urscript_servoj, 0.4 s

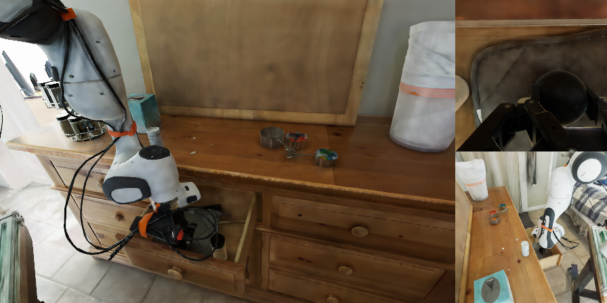R joints 0 50 0 -133 29 183 -62, 435 -44 -213, 0 0 -100, -55 84 0, 47. Camera 302 -512 402, 51 68 -53, 77 -63 -7
servoj([-0.0020, 0.8792, 0.0013, -2.3136, 0.5130, 3.1885, -1.0789])
rq_move(116)

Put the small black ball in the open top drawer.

rq_move(1)
